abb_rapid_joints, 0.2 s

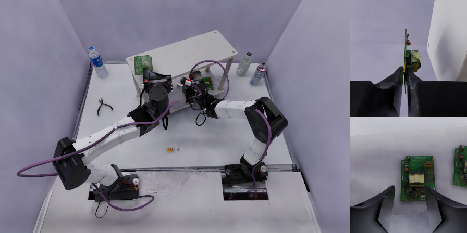R joints 33 98 50 23 17 8, 415 -89 120, 89 22 -40, 24 -97 1, 45. L joints -58 76 63 16 -58 90, 323 113 394, 100 3 2, 2 -5 -100, 4. Camera -204 70 941, 50 -7 -86, -10 -99 1
T_ROB_R: MoveAbsJ [33.2,98.1,50.3,22.7,17.4,7.7], vmax, fine, tool0;
T_ROB_R: g_MoveTo 45.5;
T_ROB_L: MoveAbsJ [-57.8,75.7,62.6,15.9,-57.9,89.7], vmax, fine, tool0;
T_ROB_L: g_MoveTo 3.6;

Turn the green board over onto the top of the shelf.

T_ROB_R: MoveAbsJ [31.7,99.2,51.3,24.3,16.1,7.2], vmax, fine, tool0;
T_ROB_R: g_MoveTo 45.8;
T_ROB_L: MoveAbsJ [-57.0,76.3,60.7,14.6,-57.7,90.3], vmax, fine, tool0;
T_ROB_L: g_MoveTo 0.0;
